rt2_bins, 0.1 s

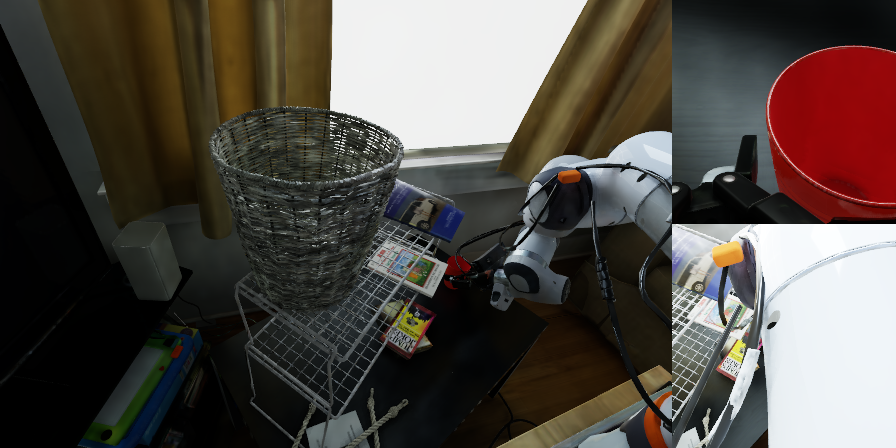R 623 -244 56, 82 29 -50, 33 -94 0, 87. Camera 24 455 868, 73 -31 -61, -35 -94 5

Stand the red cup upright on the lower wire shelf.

0 128 128 128 128 128 128 127
